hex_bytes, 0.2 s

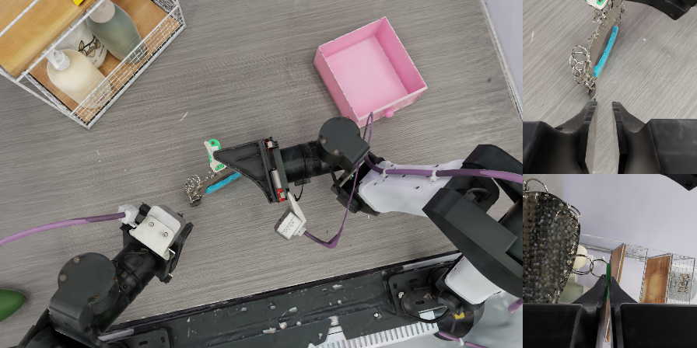R -64 600 135, -97 3 -24, 3 -97 -25, 4. L -129 619 34, 51 48 71, 81 -1 -58, 14. Camera 764, 0 98 18, 100 0 0

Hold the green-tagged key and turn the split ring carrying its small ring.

7F18257F47AA84A765FFF800800800800800800D67
